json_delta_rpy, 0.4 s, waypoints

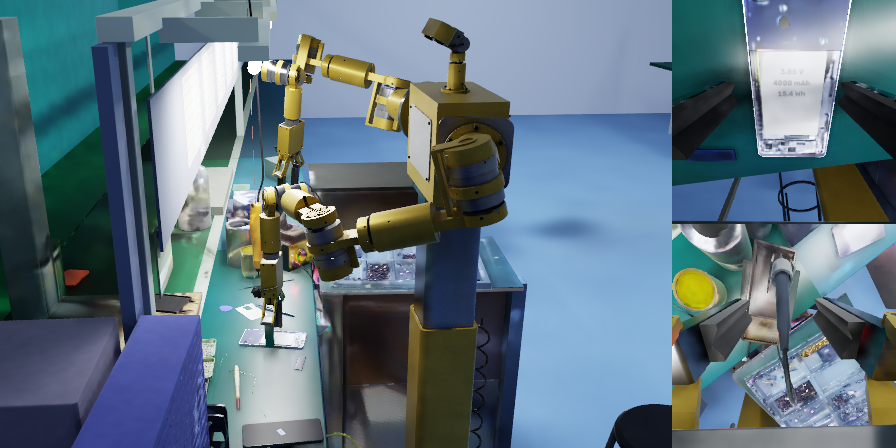R 356 -425 253, 7 -19 -98, -61 -78 11, 59. L 418 98 13, 0 1 -100, -22 -98 -1, 89. Camera 428 1713 912, -10 -93 -34, -99 10 0

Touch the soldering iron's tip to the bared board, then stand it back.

{"right": {"position": {"x": -0.1, "y": 0.0, "z": 0.0}, "grip": 0.66}, "left": {"position": {"x": 1.7, "y": -5.7, "z": 1.2}, "rotation": {"roll": -0.1, "pitch": -0.1, "yaw": 0.0}, "grip": 1.00}}
